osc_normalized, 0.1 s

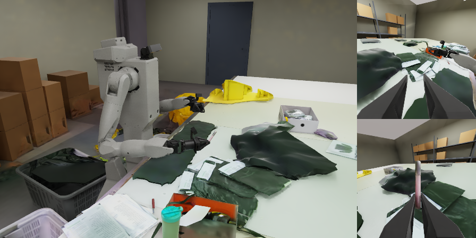R 596 -249 213, 82 57 3, 57 -81 -12, 13. L 451 130 271, 64 -76 -9, -76 -64 11, 35. Camera 928 -1651 881, -32 88 -34, 94 34 0

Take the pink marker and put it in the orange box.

[0.015, -0.090, 0.002, -0.009, 0.032, -0.017, 1.00, 0.000, 0.000, 0.000, 0.000, 0.000, 0.000, 0.20]
